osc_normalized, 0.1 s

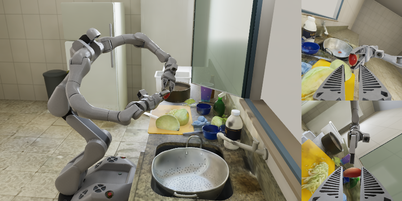R 525 -143 366, 47 88 -2, 48 -23 85, 53. L 531 -73 381, -2 -95 -32, -88 -14 46, 44. Camera 604 -1763 920, -10 93 -34, 99 11 0

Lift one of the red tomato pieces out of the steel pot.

[-0.008, -0.058, -0.026, 0.010, 0.036, -0.040, 0.13, 0.009, 0.061, 0.014, 0.015, 0.004, 0.010, 0.24]
